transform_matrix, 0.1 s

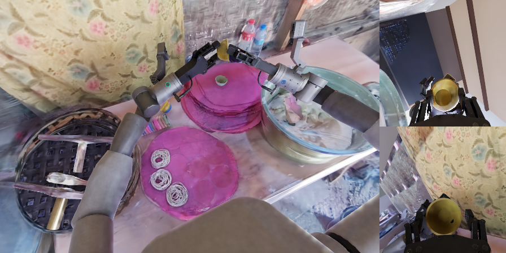R 510 -272 375, 67 69 27, 72 -52 -46, 72. L 530 -234 368, 11 -92 37, -20 34 92, 44. Camera 105 32 711, 51 -22 -83, -39 -92 0
right matrix: 0.177 0.724 0.667 0.510 -0.499 -0.518 0.695 -0.272 0.848 -0.456 0.270 0.375; gripper: 0.072
left matrix: 0.974 -0.199 0.109 0.530 0.173 0.343 -0.923 -0.234 0.147 0.918 0.369 0.368; gripper: 0.044

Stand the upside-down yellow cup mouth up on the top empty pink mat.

right matrix: 0.177 0.726 0.665 0.513 -0.499 -0.516 0.696 -0.264 0.848 -0.455 0.271 0.374
left matrix: 0.974 -0.198 0.110 0.531 0.174 0.343 -0.923 -0.234 0.145 0.918 0.368 0.368; gripper: 0.038
